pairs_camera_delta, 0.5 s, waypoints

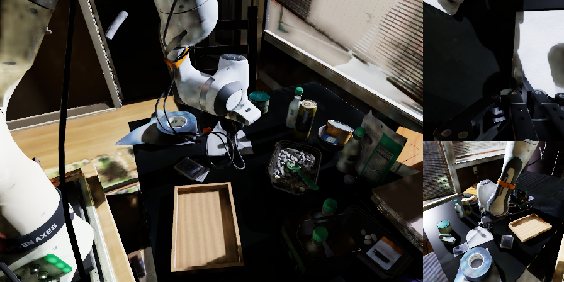R 70 37 892, 3 76 65, -4 -65 76, 9. Camera 623, -3 -76 -65

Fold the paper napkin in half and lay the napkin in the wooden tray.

position x=-3 y=-9 z=-10 rotation rx=-0.5 ry=-0.1 rz=+0.1 grip=-9
